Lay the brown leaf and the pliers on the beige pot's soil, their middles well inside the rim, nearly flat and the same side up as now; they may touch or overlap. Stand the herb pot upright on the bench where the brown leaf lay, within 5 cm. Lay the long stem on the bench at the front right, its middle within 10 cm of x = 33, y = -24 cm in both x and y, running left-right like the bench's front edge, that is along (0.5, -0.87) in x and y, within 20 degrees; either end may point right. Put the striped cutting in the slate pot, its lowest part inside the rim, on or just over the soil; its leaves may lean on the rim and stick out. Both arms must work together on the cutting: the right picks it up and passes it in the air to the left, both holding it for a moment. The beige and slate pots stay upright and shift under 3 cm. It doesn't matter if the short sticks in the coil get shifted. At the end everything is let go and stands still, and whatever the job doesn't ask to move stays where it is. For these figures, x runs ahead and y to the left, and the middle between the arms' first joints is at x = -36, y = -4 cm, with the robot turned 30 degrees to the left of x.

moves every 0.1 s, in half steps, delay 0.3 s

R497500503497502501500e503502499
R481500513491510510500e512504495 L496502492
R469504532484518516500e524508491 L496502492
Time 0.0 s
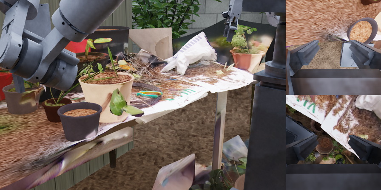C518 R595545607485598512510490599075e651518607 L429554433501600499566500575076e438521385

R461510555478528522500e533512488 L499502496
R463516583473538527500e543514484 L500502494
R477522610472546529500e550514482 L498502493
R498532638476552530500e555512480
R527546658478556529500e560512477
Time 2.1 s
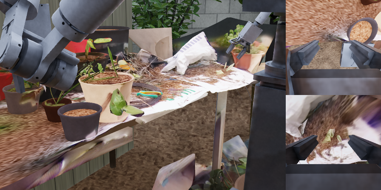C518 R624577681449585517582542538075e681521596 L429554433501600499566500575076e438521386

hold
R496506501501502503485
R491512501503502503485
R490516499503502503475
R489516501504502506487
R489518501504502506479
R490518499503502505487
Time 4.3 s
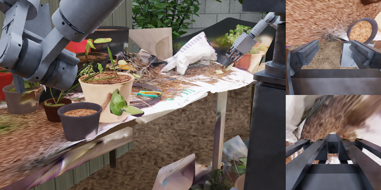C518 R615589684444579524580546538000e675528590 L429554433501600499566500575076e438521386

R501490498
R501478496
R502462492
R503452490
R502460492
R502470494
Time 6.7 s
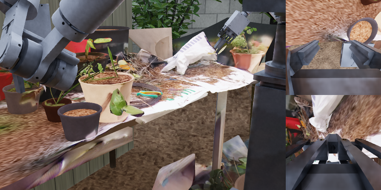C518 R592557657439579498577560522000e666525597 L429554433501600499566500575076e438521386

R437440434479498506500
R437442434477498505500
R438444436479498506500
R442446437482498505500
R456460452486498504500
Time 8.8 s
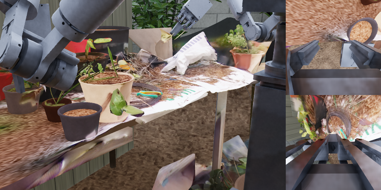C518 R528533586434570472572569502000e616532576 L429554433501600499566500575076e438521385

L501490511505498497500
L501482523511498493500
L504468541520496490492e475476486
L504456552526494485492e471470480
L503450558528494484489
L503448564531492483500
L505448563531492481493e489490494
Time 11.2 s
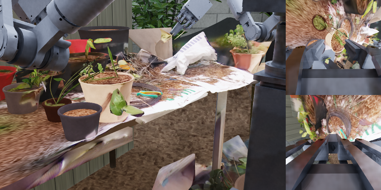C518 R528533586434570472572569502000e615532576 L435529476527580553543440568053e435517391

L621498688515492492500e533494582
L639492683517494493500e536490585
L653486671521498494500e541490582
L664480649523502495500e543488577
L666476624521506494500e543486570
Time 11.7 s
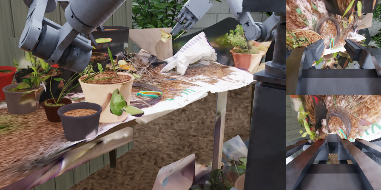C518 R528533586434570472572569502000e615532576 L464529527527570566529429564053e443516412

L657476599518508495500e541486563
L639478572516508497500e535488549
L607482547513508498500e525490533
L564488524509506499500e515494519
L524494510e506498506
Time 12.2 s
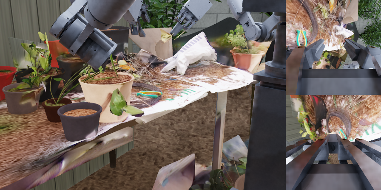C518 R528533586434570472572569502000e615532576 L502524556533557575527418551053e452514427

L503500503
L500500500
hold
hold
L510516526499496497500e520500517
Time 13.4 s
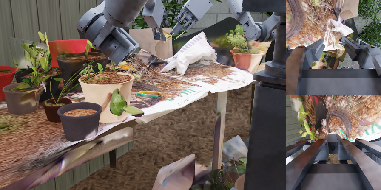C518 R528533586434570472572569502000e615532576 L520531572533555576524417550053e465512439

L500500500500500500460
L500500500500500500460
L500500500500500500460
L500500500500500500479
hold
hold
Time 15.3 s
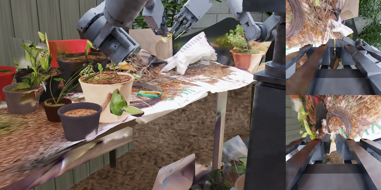C518 R528533586434569472572569501013e615531576 L519531572533556576523417550003e465512439

hold
R511490504
R520480509
R533466515500500500511
R545454518500500500511
R538460518500500500522
R527470513500500500517
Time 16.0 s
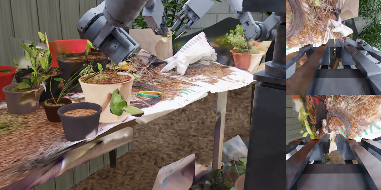C518 R531530587434569473572569502016e615530578 L519531572533556576523417550003e465512439

R513486506500500500511
R503496503
hold
hold
L487504489499500497498e492504491
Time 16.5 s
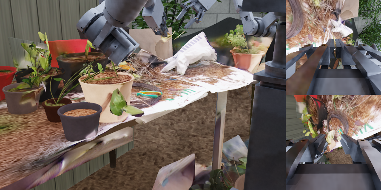C518 R538523591434569473572569501039e615527583 L519531572533556576523417550003e464513438

L449516463495498490498e471520459
L400528424493496481498e446540418
L359532384493494477498e430552371
L332526343495492475498e421552332
L325506312500492481498e425540300
L335484288506496489498e433518281
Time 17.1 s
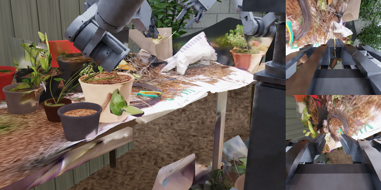C518 R538523591433569473572569501039e615527583 L505533561537554576515416552003e457517426

L361458277508500501498e447490277
L396442280510504509498e461466288
L438434300510510516498e474446311
L471438333507512519498e482438345
L493450376503510518498e489444389
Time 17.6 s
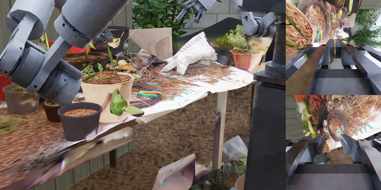C518 R538523591433569473572569501039e615527583 L465528510540547579507413548003e440522376

L504472428501508511498e495464437
L500492473e499484477
L500498494
hold
hold
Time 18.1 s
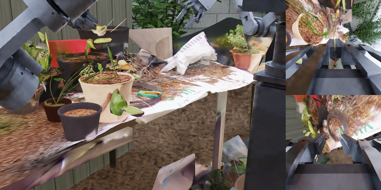C518 R538523591433569473572569501039e615527583 L460515477541548578523412542003e437511345

hold
L494506500e504506499
L473516498501498504498e516522503
L451534491502496507498e532542506
L435554481504496508498e548558509
L431576467e561568511
L439598453499498502498e571572514
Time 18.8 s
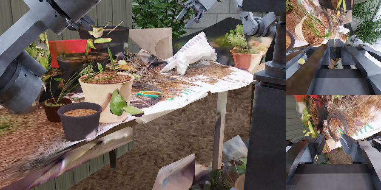C518 R538523591433569473572569501039e615527583 L456517476539549578525413542003e439514345

L459612443499500497498e581572515
L483620436498502493498e586566515
L504618434497502491498e584558514
L521602440499504489498e576546512
L528578452499504489498e560532509
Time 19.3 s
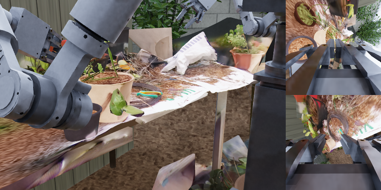C518 R538523591433569473572569501039e615527583 L440544464537549579528413541003e457532349

L522546471501502492498e538518506
L510518488e516508501
L503504497
hold
hold
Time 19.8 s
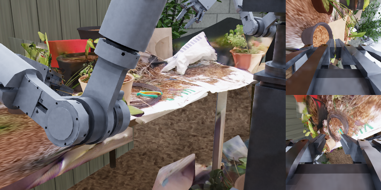C518 R538523591433569473572569501039e615527583 L444561453542547578523412541003e470540351

hold
L499510502
L499520502
L501524503
L502524501
L502524501497498501498
L501524503
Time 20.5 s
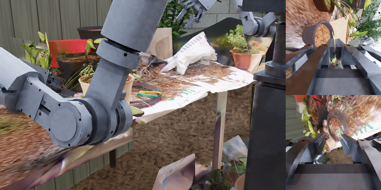C518 R538523591433569473572569501039e615527583 L444564453542547578523411541003e472540351

L501514503500500500516
L502504501500500500516
L500500500500500500514
hold
hold
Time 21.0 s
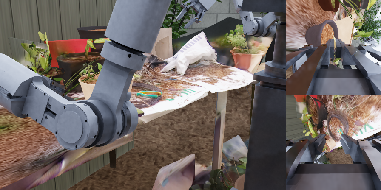C518 R538523591433569473572569501039e615527583 L445569453542548577523412542014e473541351

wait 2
L497500491
L491498482
L488498479
L488500479
L488500477
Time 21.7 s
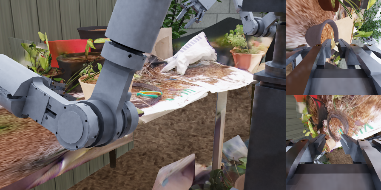C518 R538523591433569473572569501039e615527583 L444569453542547578523412541017e473541351

L488498477
L486482472
L483466467
L482446477496500513506
L482428492494500525506
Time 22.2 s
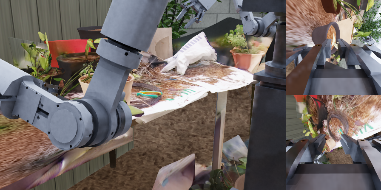C518 R538523591433569473572569501039e615527583 L441568447542547578523412541017e471539348

L483432501494502532511
L484440505491500535509
L485444508491500535512
L487446508492500533508
L489460507495500523508
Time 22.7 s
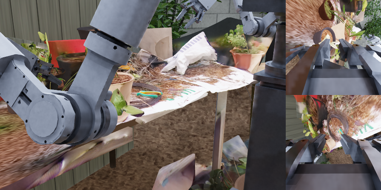C518 R538523591433569473572569501039e615527583 L437553444532557575538419545025e466535343

L492472506496502518500
L495486503498500508500
L498496499
hold
hold
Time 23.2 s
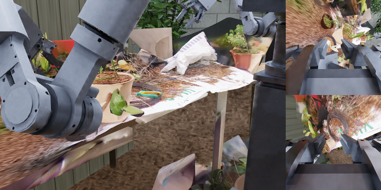C518 R538523591433569473572569501039e615527583 L434542445519567572555432549036e460531342

R492510498501500498500e497500497
R475536492499500489500e488502490
R458574487497500478500e480502483
R446612479498500468500e471502474
R446646472503498457500e467502466
R457668471511496451500e463500465
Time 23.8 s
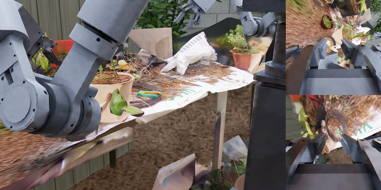C518 R534531590439574472578563500039e613527581 L434542445518567572555432549036e460531342

R478676476520494450500e464502461
R500672485528492450500e467502460
R520654498532490453500e469500465
R529622509531488462500e476498471
R527586515526488471500e480498477
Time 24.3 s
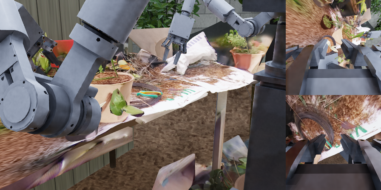C518 R526569584473594480596529507039e605527574 L434542445518567572555432549036e460531342

R517548512516492482500e488498486
R506518506506498494500e496500494
hold
hold
hold
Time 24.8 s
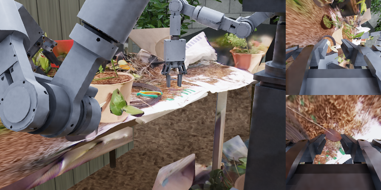C518 R531594586501600500598499518039e600527568 L434542445518567572555432549036e460531342

hold
R500502500500500500460
R501504503500500500460
R501504503500500500472
R500504500500500500492
R500504500
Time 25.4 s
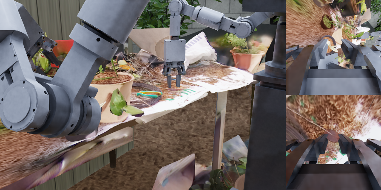C518 R531594587501600500598499518018e600527568 L434542445518567572555432549036e460531342

R499504502
R501504503
R501504503
R500504500
R500506500
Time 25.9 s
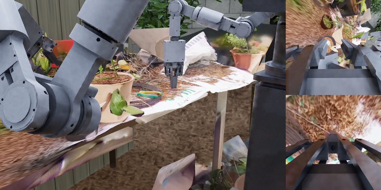C518 R531595587501600500598499518000e600527568 L434542445518567572555432549036e460531342

R500506500
R500506500
R500504500
R500504500
R500506500
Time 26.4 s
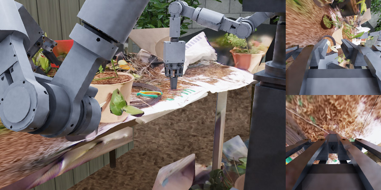C518 R531596587501600500598499518000e600527567 L434542445518567572555432549036e460531342

R500506500
R501506498
R500500500
R500500500
R500500500
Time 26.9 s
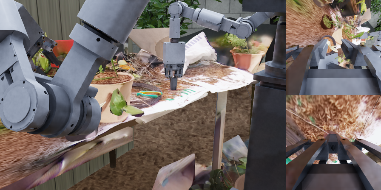C518 R531597587500600500598500518000e601527567 L434542445518567572555432549036e460531342

R501498498
R501496498
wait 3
R503500499500502500500
R505502497500504500500
R511504491500510500500
R519502487500516500500
R521502486500518500500
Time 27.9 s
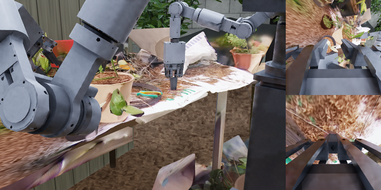C518 R531596587500600500598500518000e601528567 L434542445518567572555432549036e460531342

R522502484500518500500
R520500483500518500500
R522502484498518499500
R521502486498518499500
R521502486500518500500
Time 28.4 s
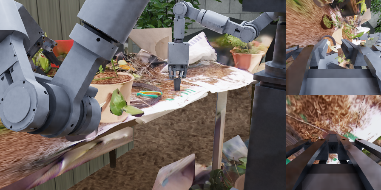C518 R535597584500600501600500504000e604531564 L434542445518567572555432549036e460531342

R520502483501518498500
R522502484501518498500
R522502484503516505500
R522502484505516510500
R523504482508518513500
